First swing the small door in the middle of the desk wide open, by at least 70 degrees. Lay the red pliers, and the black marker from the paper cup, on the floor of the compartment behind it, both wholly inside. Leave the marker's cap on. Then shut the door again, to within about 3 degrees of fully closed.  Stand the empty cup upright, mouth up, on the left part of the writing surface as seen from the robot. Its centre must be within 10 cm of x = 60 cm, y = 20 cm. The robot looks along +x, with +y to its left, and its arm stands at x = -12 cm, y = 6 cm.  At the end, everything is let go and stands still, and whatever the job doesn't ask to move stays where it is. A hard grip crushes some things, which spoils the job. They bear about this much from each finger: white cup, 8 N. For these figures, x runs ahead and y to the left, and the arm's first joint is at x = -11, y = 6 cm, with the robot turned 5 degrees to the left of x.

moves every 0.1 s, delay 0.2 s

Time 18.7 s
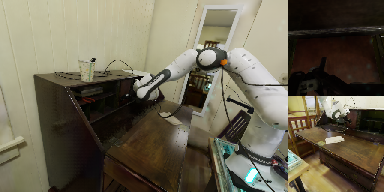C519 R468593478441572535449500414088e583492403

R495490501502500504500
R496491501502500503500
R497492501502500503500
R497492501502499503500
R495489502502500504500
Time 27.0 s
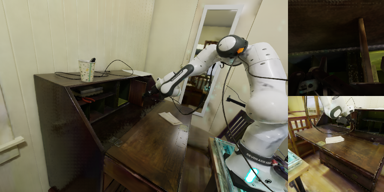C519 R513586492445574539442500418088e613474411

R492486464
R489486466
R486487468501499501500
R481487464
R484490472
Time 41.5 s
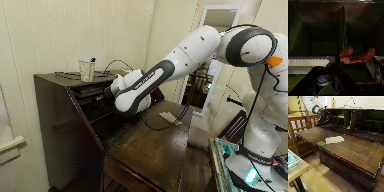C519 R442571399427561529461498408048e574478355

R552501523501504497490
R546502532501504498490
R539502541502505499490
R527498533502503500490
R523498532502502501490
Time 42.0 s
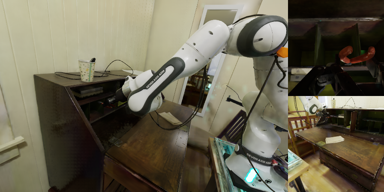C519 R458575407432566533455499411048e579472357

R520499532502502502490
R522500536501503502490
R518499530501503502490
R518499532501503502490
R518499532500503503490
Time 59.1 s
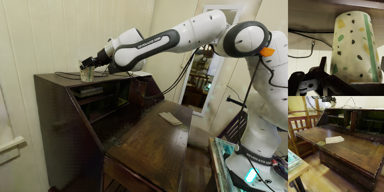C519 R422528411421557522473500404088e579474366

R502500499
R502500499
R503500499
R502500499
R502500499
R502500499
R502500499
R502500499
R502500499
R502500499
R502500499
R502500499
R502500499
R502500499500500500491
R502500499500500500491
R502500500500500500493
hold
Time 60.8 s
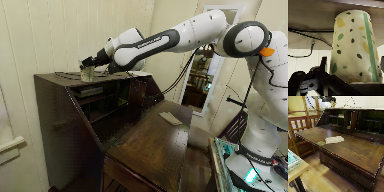C519 R422528411421557522474500404078e579473366

hold
hold
hold
hold
hold
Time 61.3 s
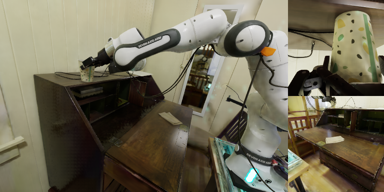C519 R422528411421558522474500404079e579473366

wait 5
R500496500
R500491500
R500487500
R500485500
R505478498
R510471495
R523478490499501498500
R537487485499502498500
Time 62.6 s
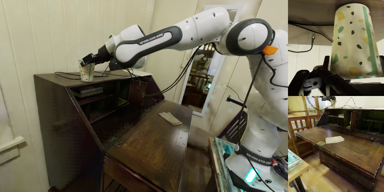C519 R423522411420556522474500404079e582470365

R547498482499503498500
R540502486499503498500
R542506486499503499500
R544508486499504500500
R548509485499504501500
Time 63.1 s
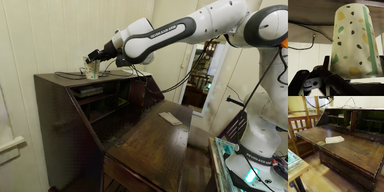C519 R434519405422558522473501404079e590462361

R537507487499504501500
R532516489499504501500
R527524492499505501500
R524532494499505501500
R516539496499505501500
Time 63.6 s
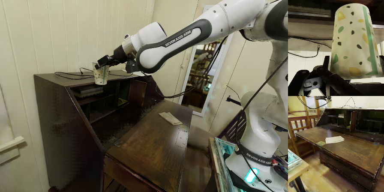C519 R447525402423559526469501405079e597457356

R506541499500505501500
R498543504501505502500
R492530505501505503500
R489531506501505503500
R487532507501505503500
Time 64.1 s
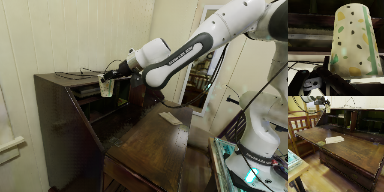C519 R454541401426561529464500407079e595459352

R486537507501505503500
R486528506501504503500
R485531506500505503500
R484534507500505503500
R482538507500505503500
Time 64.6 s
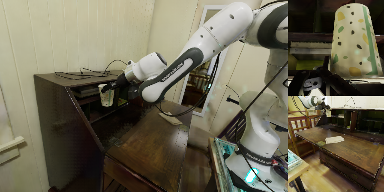C519 R454555403428562533459501409079e587465349

R481529506501504504500
R480531507501504504500
R479534507501504504500
R479539507500505504500
R479530505500504504500
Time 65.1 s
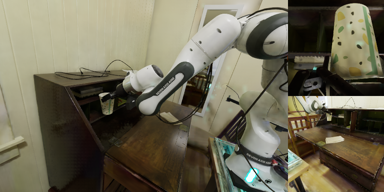C519 R455569405431563536455502411079e580472347

R479530505500503504500
R479527504500503504500
R480522504500502504500
R480519503501502505500
R481516502501501505500
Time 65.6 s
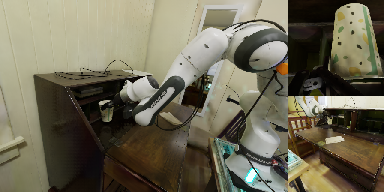C519 R454581406433563539451502413079e574480345

R482511501500500505500
R482510500500500504500
R483508500500500504500
R483508500500500504500
R484506499500500504500
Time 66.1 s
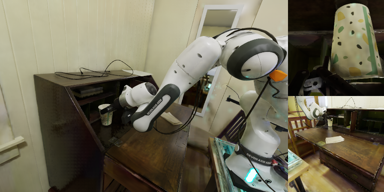C519 R454587407433563540450502413079e571485344

R486506498499500504500
R488506497499500504500
R489507496499500504500
R490507496500500504500
R490506496500500504500
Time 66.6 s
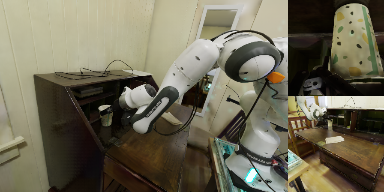C519 R454589407433562540450502413079e570486344

R489504497500500504500
R489502497499500504500
R489501497499500503500
R489501497499500503500
R489501498
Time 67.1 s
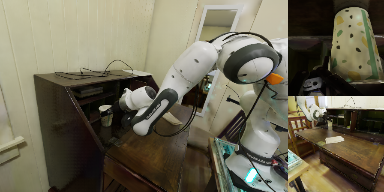C519 R454590406432562540450502414079e569487344

R490501499
R493501500
R496501501
hold
hold
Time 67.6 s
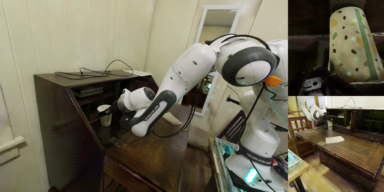C519 R451590406431560540450500414079e568489344

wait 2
R501499499
R501499499
R501499499
R501499499
R501499499
R502499499
R502499499
R502499500
R502499500
R502499500
R502499500
R502499500
R502499500500500500509
R502500500500500500509
R502500500500500500507
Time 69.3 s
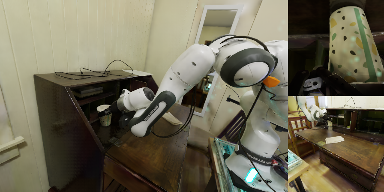C519 R451590406431560540450500413080e568489344

R502500500
hold
hold
hold
hold
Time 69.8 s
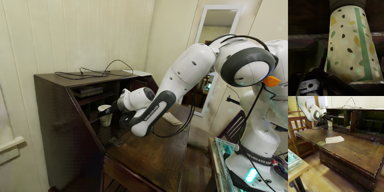C519 R451590406431560540450500413088e568489344

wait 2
R505499496
R511498493499500499500
R523495486498500496500
R533490480497499494500
R532483480497496488500
R529478483497492482500
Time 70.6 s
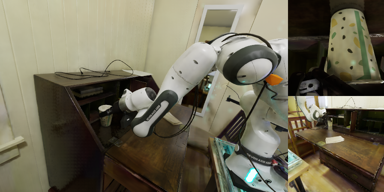C519 R455590404431561539450499413088e571485345

R522475490497490477500
R517472497497489475500
R513471501497488475500
R511474501497487475500
R506476502497486476500
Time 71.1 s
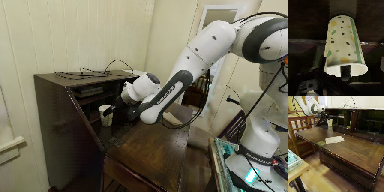C519 R462582399444578530461507408088e580471348

R502479503497486477500
R499482505496485477500
R497486507496485477500
R495489510495485478500
R493492511494485478500
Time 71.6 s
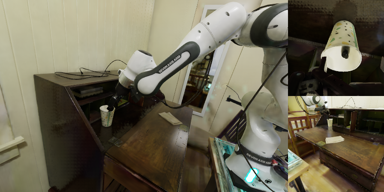C519 R465573399465592518480511403088e588464357

R491496511493486480500
R488501511493487483500
R485506509493489485500
R485510508493490487500
R484510507493490487500
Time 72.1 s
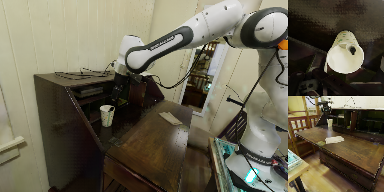C519 R467567403485599508500508400088e586466363

R484509507493490487500
R484508505494492490500
R484509502495495493500
R486511499496497496500
R488511497497499498500
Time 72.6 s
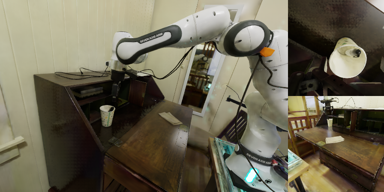C519 R466566407498600503511503401088e579473366

R490510496497499498500
R491509495497500498500
R491507497
R491504500
R493500502
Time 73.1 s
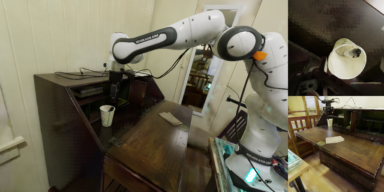C519 R465569406501600500512500401088e576476367

R496497502
R499495501
R501496501
R502498500
R503500500
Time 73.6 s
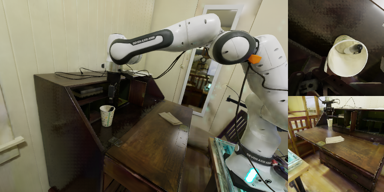C519 R463569406500600500512500401088e574479368

R503500499
R503500499
R503500498
R503500498
R503500498
R503500498
R503500499
R502499499
R502499499
R501498499
hold
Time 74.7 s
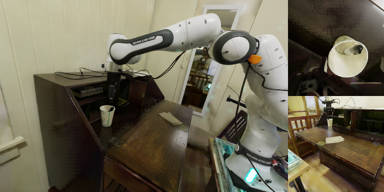C519 R463569406501600500512500401088e575479368

hold
hold
hold
hold
hold
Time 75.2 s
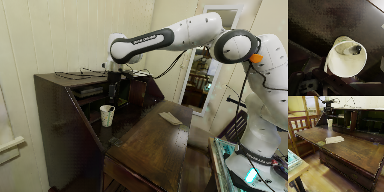C519 R464568406501600500512500401088e575478367

R500504496500507501460
R501507492500515501460
R502510489500521501460
R503512488501523500463
R503513491501518500473
R502514494501512501483
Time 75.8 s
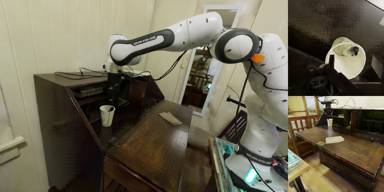C519 R464571403501600499497499400054e575478366

R501513498501507501493
R501512500500505501500
R500510501500504500500
R499509500
R497509500
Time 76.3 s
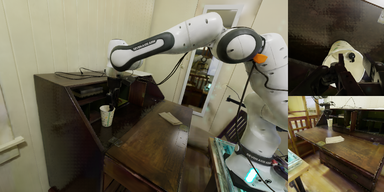C519 R465576402501600500489500401037e575478365

R496511500
R496510501
R495508501
R494506501
R494505500
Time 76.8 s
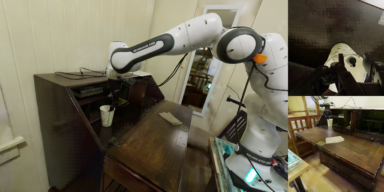C519 R466578402501600499488499401037e575478365

R494505500
R494505501
R494505501
R495504501
R496502501
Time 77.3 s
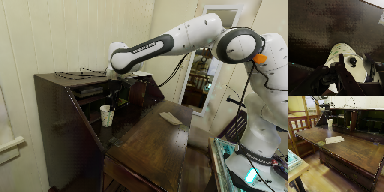C519 R466579402501600500487500401037e575478365

R496500500
R496498500
R497498500
hold
hold
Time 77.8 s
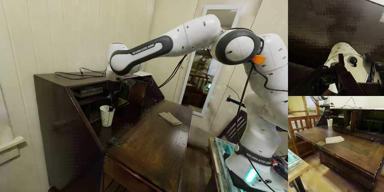C519 R465579402500600500486500401037e574479364

hold
hold
hold
hold
hold
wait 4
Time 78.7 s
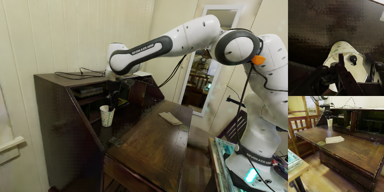C519 R465579402500600500486500401037e574479364

hold
R500499501500500500462
R500500501500500500462
R500500501500499500465
R500500500500499500475
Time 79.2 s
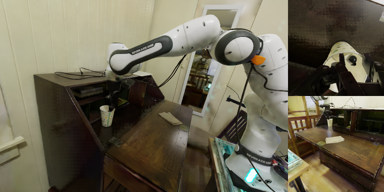C519 R465579402501600500486500401025e574479365

R500500500500499500482
R500500500500499500482
R501500500500499500482
hold
hold
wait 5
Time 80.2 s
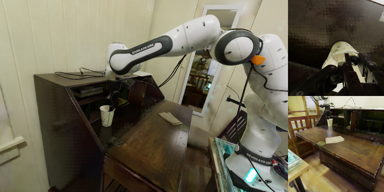C519 R465579402500600500487500401018e574479365

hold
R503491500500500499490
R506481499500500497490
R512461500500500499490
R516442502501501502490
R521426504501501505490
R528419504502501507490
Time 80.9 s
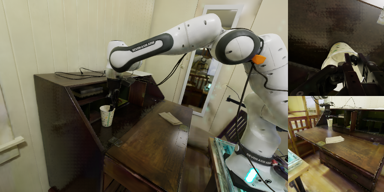C519 R465573401501600499488499401018e577476365

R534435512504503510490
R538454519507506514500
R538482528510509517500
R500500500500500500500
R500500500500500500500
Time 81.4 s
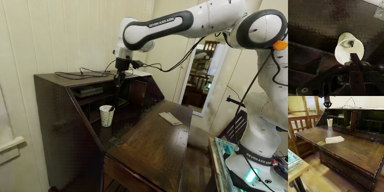C519 R471549409487599506484503401000e588464364

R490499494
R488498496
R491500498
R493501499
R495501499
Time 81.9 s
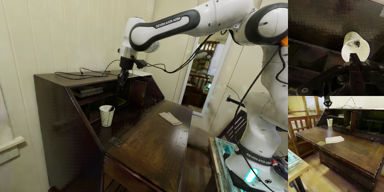C519 R473548410487599506484504401000e592461364

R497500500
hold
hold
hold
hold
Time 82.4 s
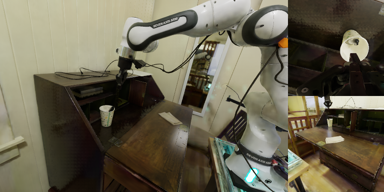C519 R471549409487599506484503401000e591462364

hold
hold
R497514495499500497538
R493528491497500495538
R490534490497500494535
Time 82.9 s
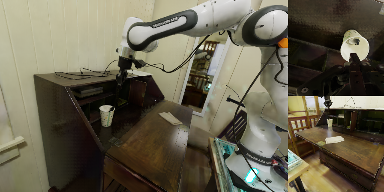C519 R471549409488599505484503401002e589463363

R485541490497500493526
R483544490497500493516
R483539491498501493507
R485537494498501495500
R487533497498501496500
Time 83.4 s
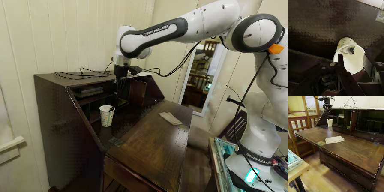C519 R469563404497600501485501401038e582469363

R490525499499502498500
R493521501
R495517502
R495515502
R495511502
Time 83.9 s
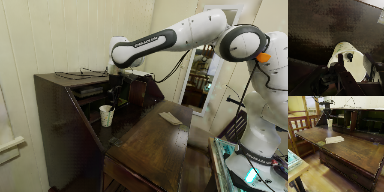C519 R467573403501600501486501401038e576476363

R494510502499502502500
R493510503499502502500
R493510503499502503500
R493511503500502503500
R493512503500502503500
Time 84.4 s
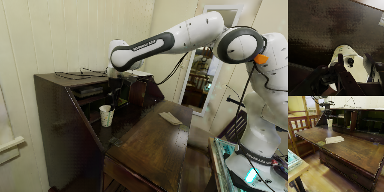C519 R467576403503600500485500401038e575477363

R494511502500501503500
R494509502500501503500
R495506502500501503500
R495504502500502503500
R496503502500502503500
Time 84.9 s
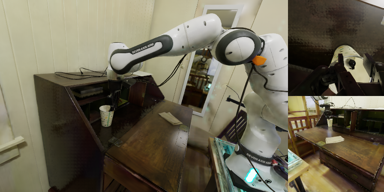C519 R467579403502600500485501401038e574479364

R496503502500502503500
R498503502
R500503501
R501502500
hold
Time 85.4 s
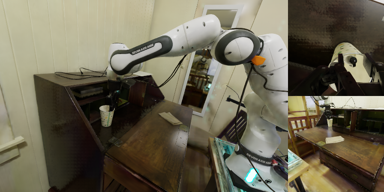C519 R465579404500600500484500401038e574479364

R502499499
R502498499
R502498500
R502498500
R502498500
